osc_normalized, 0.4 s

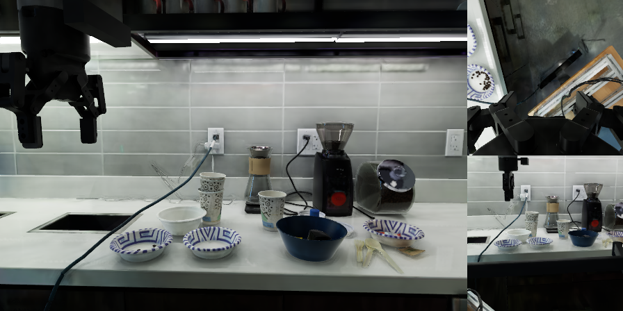R 327 6 302, 0 0 -100, -66 -75 -1, 85. Camera 340 -415 319, 51 85 -10, 86 -51 0

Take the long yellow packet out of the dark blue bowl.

[0.299, -0.058, 0.074, -0.001, -0.003, 0.261, -1.00]
